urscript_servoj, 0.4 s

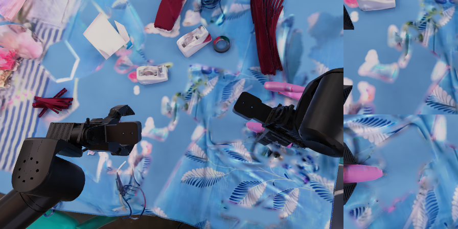R joints -83 -32 93 -94 -86 67 -4, 459 -63 53, 10 19 -98, 89 -46 1, 27. L joints -62 76 -69 -124 -3 46 -64, 449 313 128, 30 -5 -95, -95 1 -30, 80. Camera 310 2 852, 23 25 -94, 5 -97 -24
servoj([-1.4436, -0.5637, 1.6238, -1.6379, -1.5052, 1.1661, -0.0752]) # right
rq_move(190) # right
servoj([-1.0807, 1.3307, -1.2125, -2.1703, -0.0578, 0.8055, -1.1099]) # left
rq_move(67) # left

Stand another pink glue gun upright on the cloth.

servoj([-1.4368, -0.5624, 1.6264, -1.6362, -1.5071, 1.1648, -0.0761]) # right
rq_move(216) # right
servoj([-1.0750, 1.3005, -1.1916, -1.9701, 0.0303, 0.8038, -1.1322]) # left
rq_move(65) # left
